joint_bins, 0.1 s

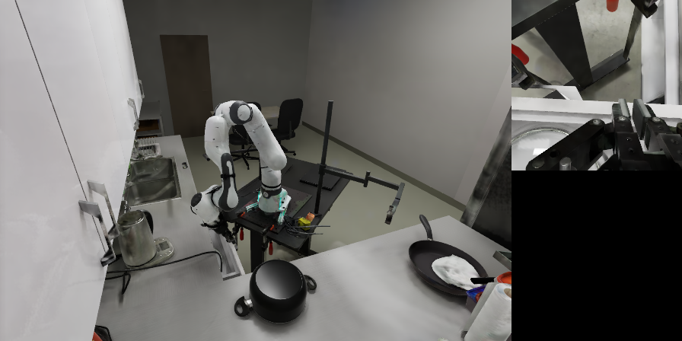R joints -42 27 26 -145 -6 142 26, 320 -27 51, -40 26 -88, 58 82 -2, 11. Camera 1088 642 967, -74 -51 -45, -57 82 0

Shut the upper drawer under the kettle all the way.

141 128 123 128 112 124 143 22
